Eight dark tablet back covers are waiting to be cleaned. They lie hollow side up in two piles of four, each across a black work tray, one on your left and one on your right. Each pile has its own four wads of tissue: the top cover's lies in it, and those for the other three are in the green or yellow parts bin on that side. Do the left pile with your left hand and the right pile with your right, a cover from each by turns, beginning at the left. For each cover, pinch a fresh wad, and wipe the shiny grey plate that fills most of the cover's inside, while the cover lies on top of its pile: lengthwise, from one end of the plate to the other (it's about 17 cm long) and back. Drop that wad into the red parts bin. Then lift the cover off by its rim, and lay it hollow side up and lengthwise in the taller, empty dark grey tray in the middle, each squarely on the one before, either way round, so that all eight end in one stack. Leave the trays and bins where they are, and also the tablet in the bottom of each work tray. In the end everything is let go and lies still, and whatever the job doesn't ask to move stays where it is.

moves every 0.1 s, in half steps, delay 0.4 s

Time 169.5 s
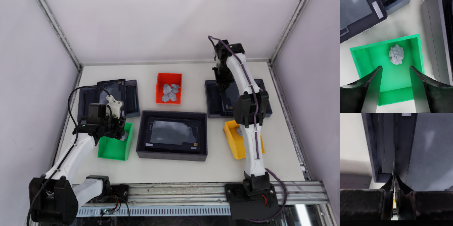C559 R558714406499599512600500507002 L437717358520580557594500467052

hold
hold
hold
R494492492 L500512503
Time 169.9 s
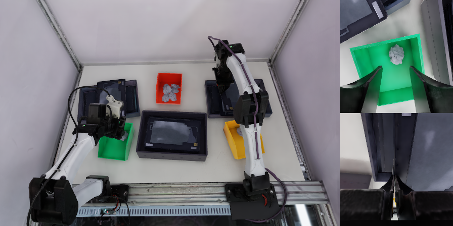C559 R558713406499599512600500507002 L437717358520580557594500467052

R486486483 L501526507498500501500
R464474457500494500498 L503552513494502502500
R447460432500486500498 L504568520491502505500
R425448409507468502498 L505566525493500504500
R410438403515452506498 L504556527
R403448398519438508498 L507536528
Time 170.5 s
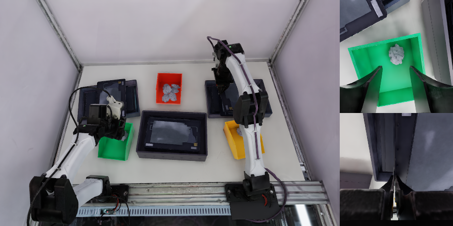C559 R557715404499600509600500509002 L437721358520582554594499467052

R400464401518430509498 L507526528508502501500
R401482402512426508498 L508518525508502501500
R401492402509424508498 L506518523507502499500
R403494398508422509498 L506512516507500499500
